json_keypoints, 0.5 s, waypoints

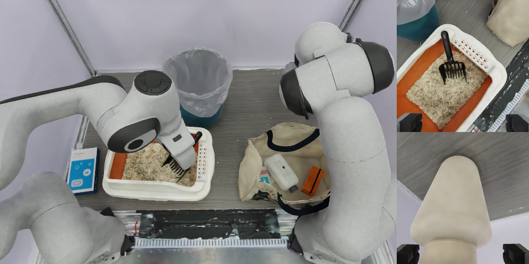R 622 -443 130, 60 -35 -72, 47 88 -3, 78. L 200 111 320, 2 1 -100, -80 -60 -2, 78. Camera -123 15 956, 50 2 -86, -1 -100 -3
{"right": {"points": [550.2, -401.4, 216.9, 598.9, -485.9, 131.7, 645.3, -399.7, 128.9]}, "left": {"points": [197.3, 109.3, 440.0, 160.7, 81.3, 318.8, 239.0, 140.1, 321.2]}}

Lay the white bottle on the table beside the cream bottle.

{"right": {"points": [551.9, -395.8, 224.6, 601.5, -479.5, 139.0, 647.9, -393.2, 137.7]}}
